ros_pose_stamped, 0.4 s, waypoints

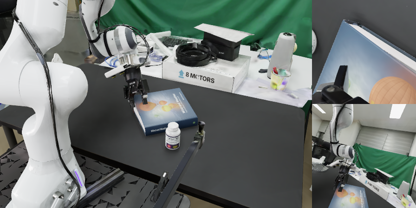R 480 -2 80, -40 -42 -81, 23 81 -54, 84. Camera -397 -517 717, 76 38 -52, 44 -90 0
pose: {position: {x: 0.4802, y: -0.0023, z: 0.0803}, orientation: {x: -0.169, y: -0.937, z: 0.255, w: 0.169}}
gripper: {position: 0.0843}

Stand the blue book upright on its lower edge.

pose: {position: {x: 0.5017, y: -0.0183, z: 0.1037}, orientation: {x: -0.095, y: -0.939, z: 0.332, w: 0.005}}
gripper: {position: 0.0831}
